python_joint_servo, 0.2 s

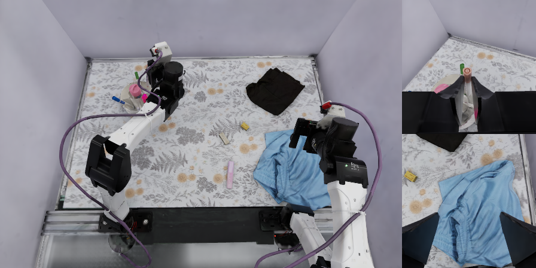R joints -11 55 54 -43 -1 0, 263 -351 189, 71 -12 -69, -17 -98 -1, 93. L joints -27 115 91 9 -61 0, 531 202 223, 81 57 -13, 53 -81 -25, 12. Camera 4 9 896, 37 0 -93, -1 -100 -1
right.servo_j([-0.184, 0.962, 0.941, -0.743, -0.016, 0.002])
right.gripper.move(0.093)
left.servo_j([-0.475, 2.014, 1.580, 0.152, -1.068, 0.008])
left.gripper.move(0.012)

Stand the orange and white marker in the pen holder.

left.servo_j([-0.466, 2.018, 1.577, 0.181, -1.096, 0.001])
left.gripper.move(0.000)
